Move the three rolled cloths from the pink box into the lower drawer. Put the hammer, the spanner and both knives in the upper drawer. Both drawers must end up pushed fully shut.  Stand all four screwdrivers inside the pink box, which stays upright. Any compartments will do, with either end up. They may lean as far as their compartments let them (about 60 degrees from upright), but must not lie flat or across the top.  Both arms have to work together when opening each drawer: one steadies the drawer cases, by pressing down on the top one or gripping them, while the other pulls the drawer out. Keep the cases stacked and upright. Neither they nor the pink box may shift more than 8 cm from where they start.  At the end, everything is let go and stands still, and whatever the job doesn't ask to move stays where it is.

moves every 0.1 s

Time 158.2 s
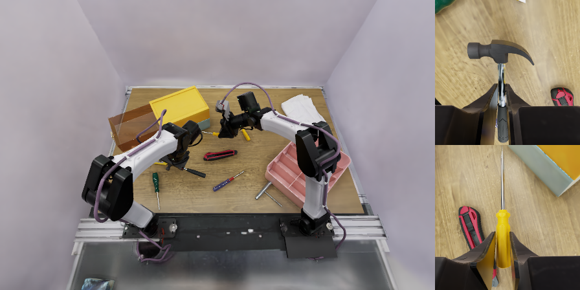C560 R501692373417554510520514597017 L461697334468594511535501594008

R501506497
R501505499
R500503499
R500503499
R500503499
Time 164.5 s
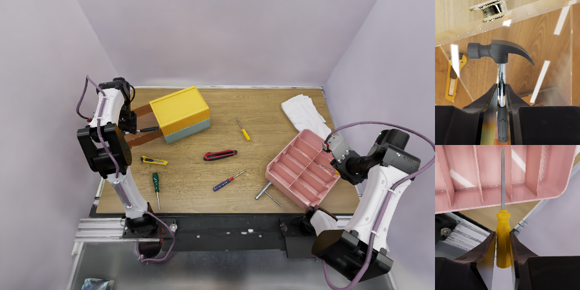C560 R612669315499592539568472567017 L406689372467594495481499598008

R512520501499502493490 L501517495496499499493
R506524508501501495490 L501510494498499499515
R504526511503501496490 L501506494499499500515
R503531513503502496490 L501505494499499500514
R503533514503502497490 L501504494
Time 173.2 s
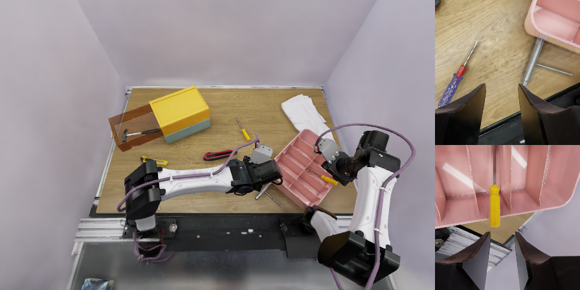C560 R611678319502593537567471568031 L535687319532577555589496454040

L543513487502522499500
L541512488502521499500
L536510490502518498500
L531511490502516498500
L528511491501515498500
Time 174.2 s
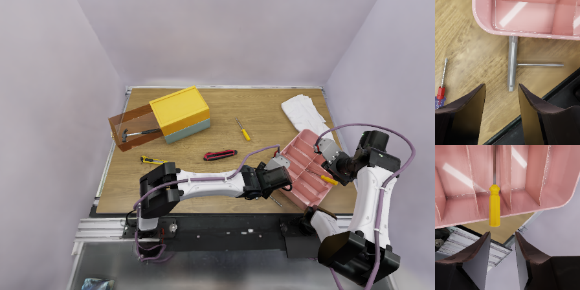C560 R611678319502593537567471568031 L545693315541578547574502433040

L515512495500509498500
L514512495500507499500
L513511495500506498500
L512510495499505498500
L513509495499505498500
L512509495499505498500
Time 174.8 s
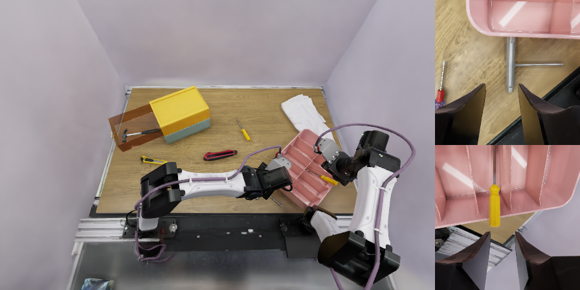C560 R611678319502593537567471568031 L546694315542578546572502431040

L512509496499505498500
L511508496500504498500
L509504497500503497500
L506501498
L502500499
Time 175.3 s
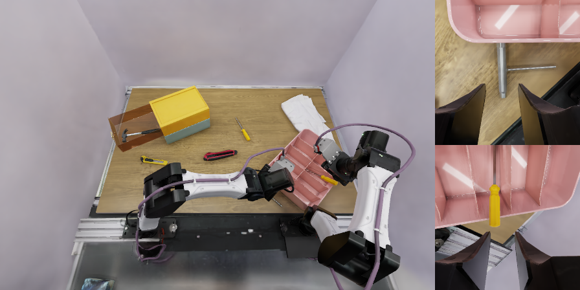C560 R611678319502593537567471568031 L550696314546577544569500428040

L498502500
L496503500
L495503500
L496501500
L497500500
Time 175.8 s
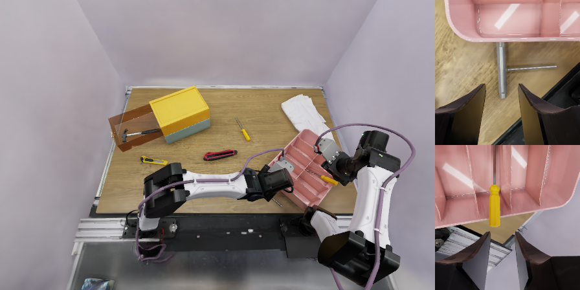C560 R611678319502593537567471568031 L550697314546577544569500428040

L498499501
L499499500
L499498501
L499498501
L500509500500496498500
L502520499501493496500
L501530498501493497500
L503534498501494497500
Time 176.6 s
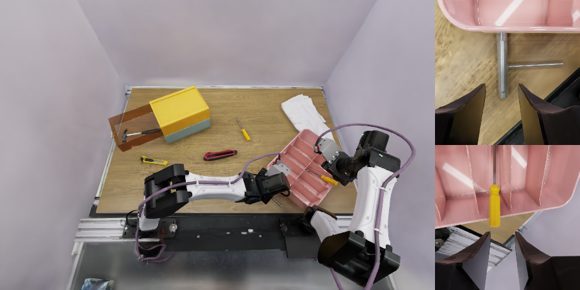C560 R611678319502593537567471568031 L548703312545578544570500429040

L505531501501495497500
L504529503501495498500
L502525504501496499500
L501524503501496499500
L500518503501496500500
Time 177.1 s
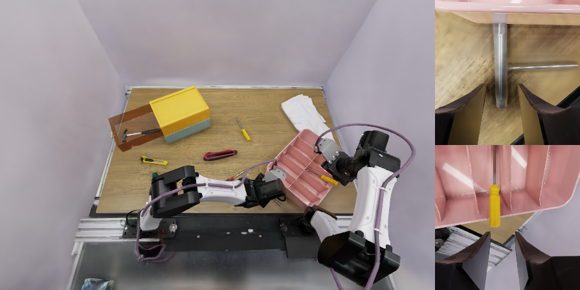C560 R611678319502593537567471568031 L547712311544578544571500430040

L501512503502496499500
L501509503501497500500
L500509503501497500500
L499509503501497501500
L499509503501497501500
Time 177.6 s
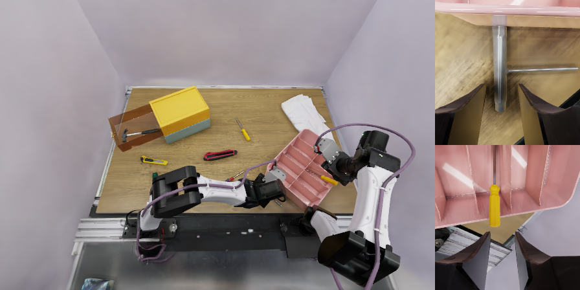C560 R611678319502593537567471568031 L548713312545577546572500430040

L499509502501497501460
L498509501500498501460
L497509500499499502474
L495509500499500503487
L495509499499500503487
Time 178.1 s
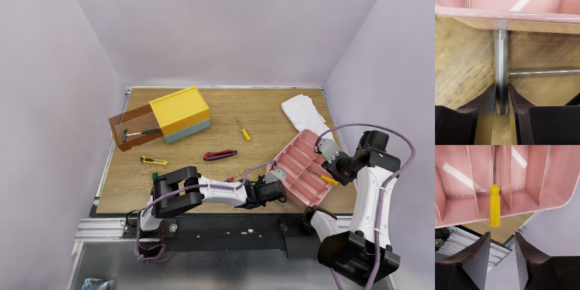C560 R611678319502593537567471568031 L549713312545576548573500432014

L495509499499500503487
L495509499499500503490
L495509499499500503490
L491504496498500504490
L486500493498499505490
L481494489498499505490
L476488485498499506490
L471474481498500507490
L468460479498501507490
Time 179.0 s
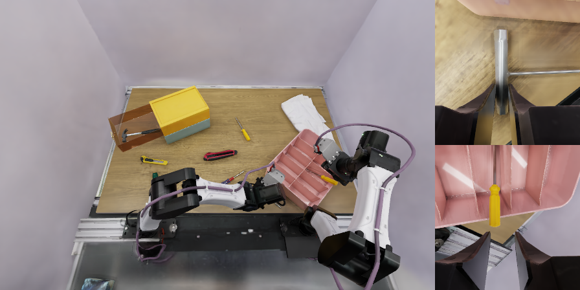C560 R611678319502593537567471568031 L545712309541578548574502433014

L478448483499502503490
L490439488500501496490
L499446495501501493490
L505455498501500493490
L508463500501500493490
